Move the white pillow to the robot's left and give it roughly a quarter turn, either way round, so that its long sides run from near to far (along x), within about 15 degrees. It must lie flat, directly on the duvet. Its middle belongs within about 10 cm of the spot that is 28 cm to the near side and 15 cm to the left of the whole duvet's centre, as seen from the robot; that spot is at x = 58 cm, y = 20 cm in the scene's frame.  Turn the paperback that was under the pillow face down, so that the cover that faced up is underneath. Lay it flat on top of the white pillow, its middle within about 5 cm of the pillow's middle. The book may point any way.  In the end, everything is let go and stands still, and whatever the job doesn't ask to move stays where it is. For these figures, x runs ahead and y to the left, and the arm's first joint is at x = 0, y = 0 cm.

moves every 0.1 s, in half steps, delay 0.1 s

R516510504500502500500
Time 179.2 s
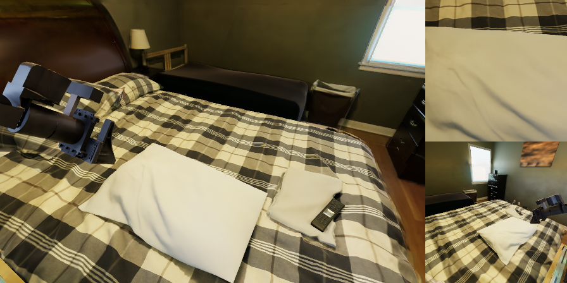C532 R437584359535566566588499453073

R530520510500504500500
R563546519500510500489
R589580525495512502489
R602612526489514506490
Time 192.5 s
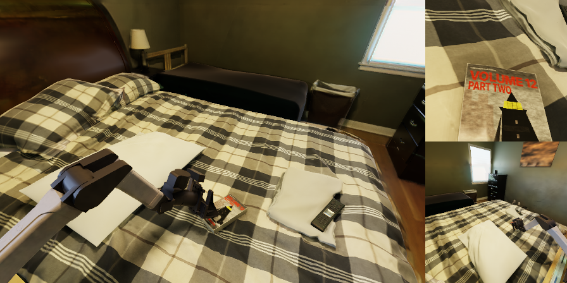C532 R510667387581545537554466423075

R487506495501498507500
R487504495
R492496499
R497488503
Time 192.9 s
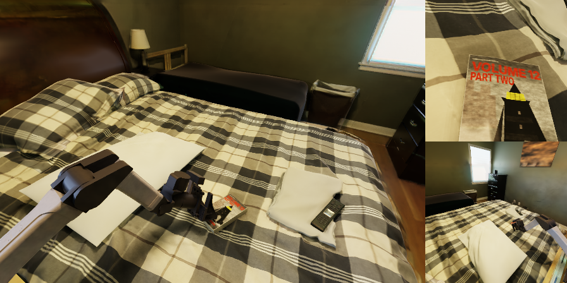C532 R509669386580547537555467423075

R499486504
R499486504
R500486504
R502486505
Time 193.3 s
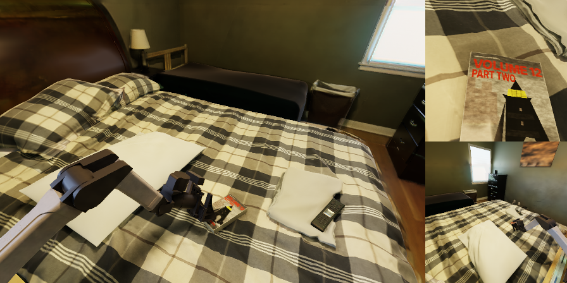C532 R508670386579548537556468424075

R504486506
R503488503
R503490503
R501494503
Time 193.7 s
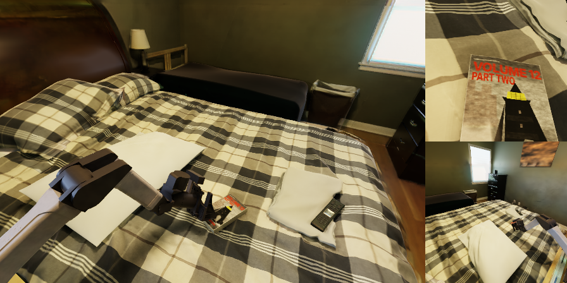C532 R508668386579548538556468423075

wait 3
R501502498506500502500
R501506498512500507500
R493526491514500514500
R486542486513500520500
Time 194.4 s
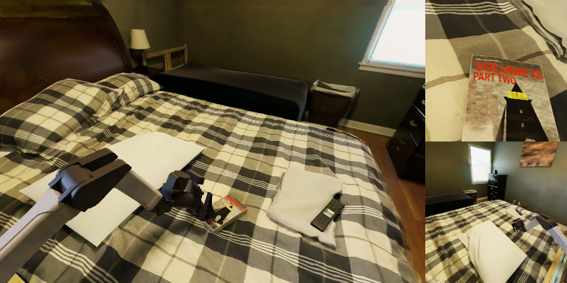C532 R508669386578549539557471423075

R471568475506500524500
R456598465497500529500
R444624456492500531500
R433646447488498536500
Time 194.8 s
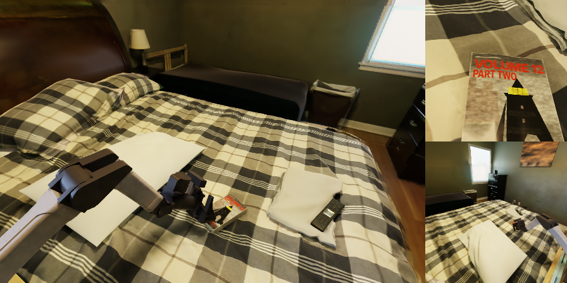C532 R507669386576550541557477421075

R433646447486498535495
R433644447486498535495
R433644447486498535491
R431646451486498535491
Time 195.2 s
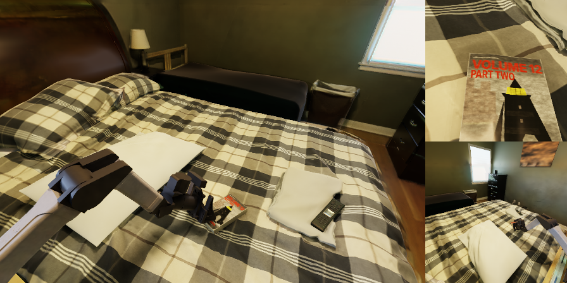C532 R508669385577549541557477421069

R431646451486498535495
R431644451486498535493
R431644451486498535495
R433644452487498533505
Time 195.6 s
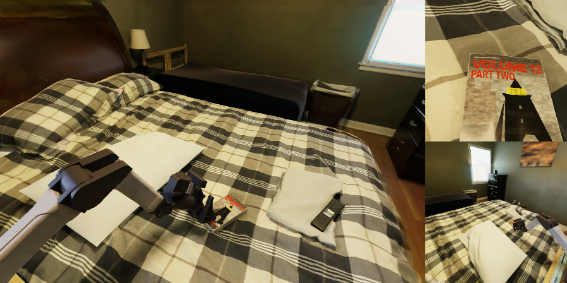C532 R508669385577549541557477421068

R439644443487500533500
R443646434484504535500
R452648416484510535500
R463648399484516535500
R465642393491518539500
R470638387497520544500
R473634386503520546500
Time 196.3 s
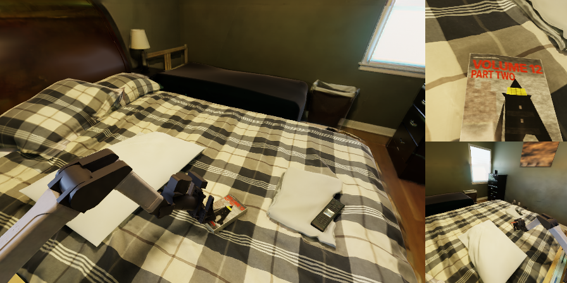C532 R508669385575550543558481421068

R478632383505522547500
R482628385505524545500
R486624384505526545500
R485622393504524543500
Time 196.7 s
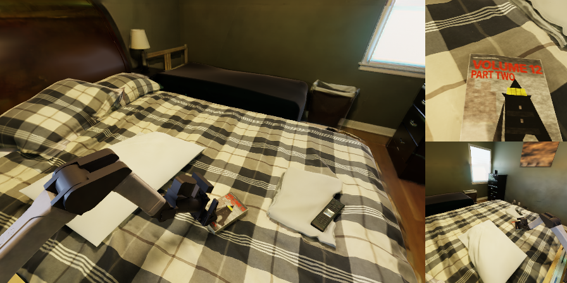C532 R509666384570550550560497420068

R485618399504524543500
R483612409507522542500
R483606418511520543500
R482596426518518546500
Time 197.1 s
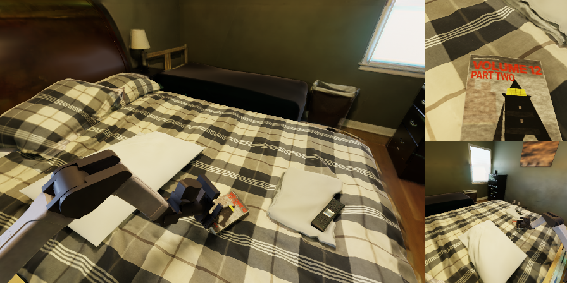C532 R510663382566549558559515420068

R483586435524516548500
R485580440529514551500
R485572446531512551500
R489568448534512550500
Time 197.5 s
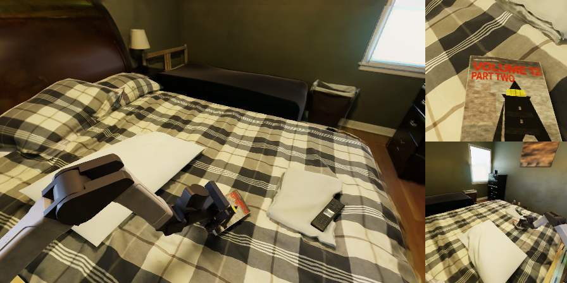C532 R512660380561545565555535424068

R492564451536512549500
R495566453536512549500
R496566455538512550500
R497568458538510550500
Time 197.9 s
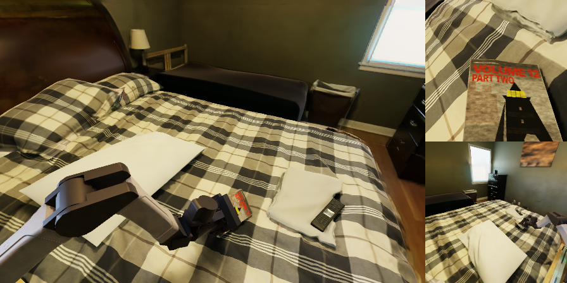C532 R515656376557538573545560434063

R501568460539508548500
R502568462539508548500
R505570465539508548500
R505570467541506549500
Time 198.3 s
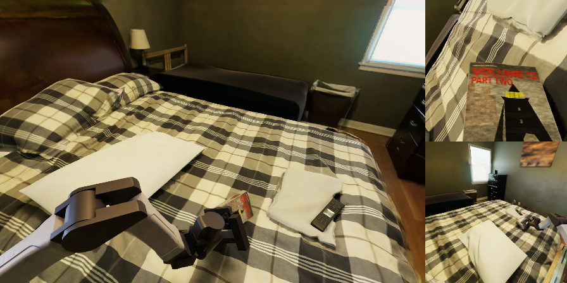C532 R519654371554529579532580449063

R506570470542506547500
R503572471539506548500
R502572473539506548500
R497572480530504542500
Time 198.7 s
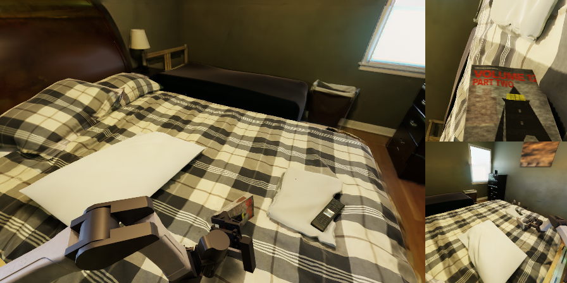C532 R522654367553517583518593469063

R493570484522502537500
R491558490511500526500
R491546494506500517500
R497522497504498510509
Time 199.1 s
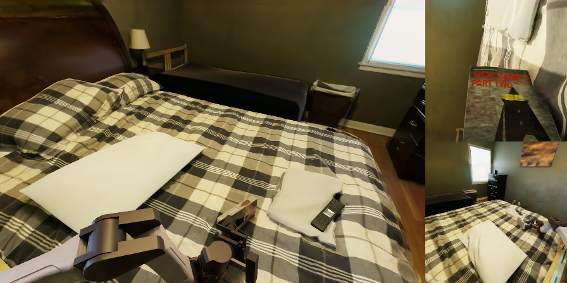C532 R524655364553513584507598481063

R503496499507498505509
R506484500500498496508
R508472501492498488500
R508466501481496477500
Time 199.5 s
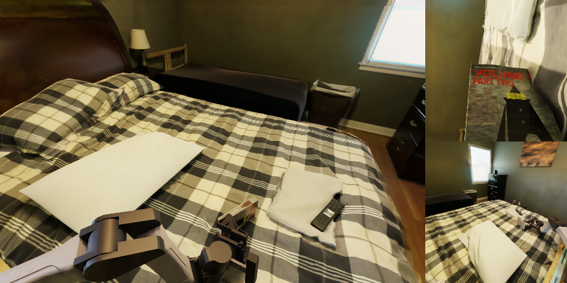C532 R524655365553514584504598481073

R506464502470496467500
R500472504464498460500
R499484502459500458500
R497498507456500459500
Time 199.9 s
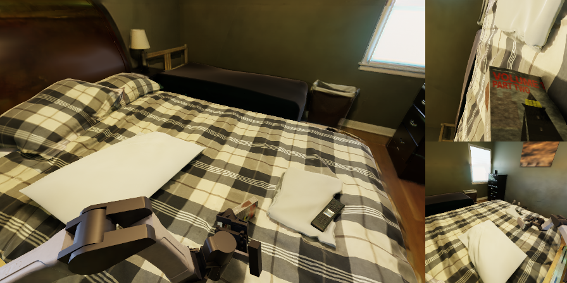C532 R525648364553518583517594469073

R495504513454500458500
R496504516454500458500
R496504516454500460500
R500504511454502460500
